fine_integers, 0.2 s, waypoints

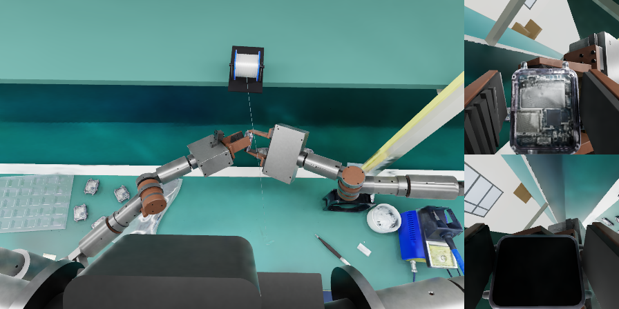R 404 -89 202, 45 86 -24, -74 20 -64, 49. L 403 -60 218, 47 -88 -1, -66 -36 66, 40. Camera 32 -39 953, 40 1 -92, 2 -100 0
40391,-8934,20177,-14385,11244,2580,4897,40271,-5987,21795,16524,-2979,10359,4010

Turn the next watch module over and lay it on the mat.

40396,-8924,20194,-14392,11228,2595,3764,40441,-5762,21952,16501,-2965,10415,3481
